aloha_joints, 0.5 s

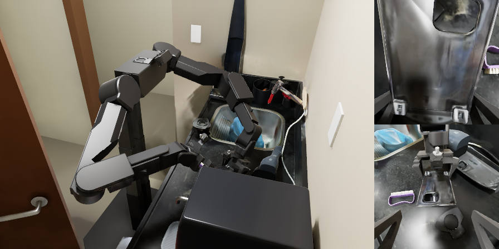R joints -28 64 51 -125 -60 0 38, 456 -169 197, 46 61 -65, 80 -60 -1, 99. L joints 72 -7 -103 54 34 -61 -7, 544 -48 55, -26 -43 -86, -84 54 -1, 92. Torso joints 0. Base. Camera 687 -985 959, -29 77 -56, 94 35 0
[1.255, -0.115, -1.792, 0.945, 0.594, -1.066, -0.121, 0.92, -0.496, 1.119, 0.894, -2.190, -1.056, -0.003, 0.668, 0.99, 0.000, 0.000, 0.000, 0.000]

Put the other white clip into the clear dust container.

[1.244, -0.108, -1.797, 0.929, 0.579, -1.061, -0.103, 1.00, -0.505, 1.119, 0.894, -2.190, -1.056, -0.004, 0.669, 1.00, 0.000, 0.000, 0.000, 0.000]
